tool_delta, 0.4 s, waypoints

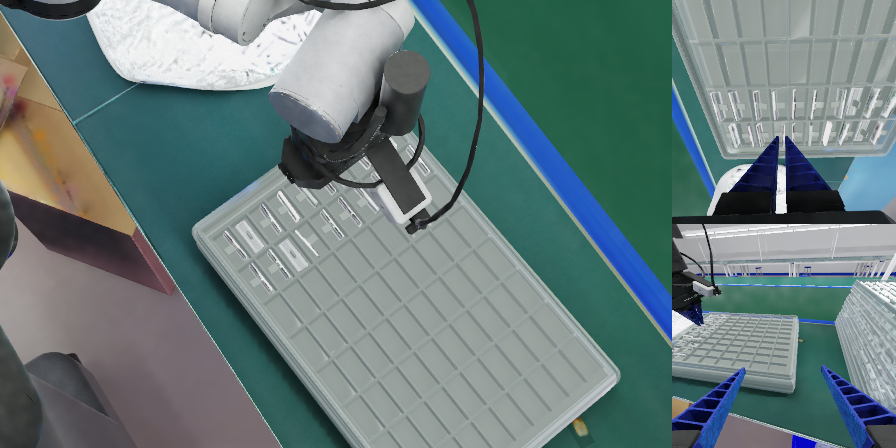R 54 944 -2, 64 30 71, 74 2 -68, 103. L -1 1013 376, 0 100 0, -78 0 -62, 11. Camera 1105, 0 96 30, 100 0 0

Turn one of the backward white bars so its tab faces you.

L500500502500500500489
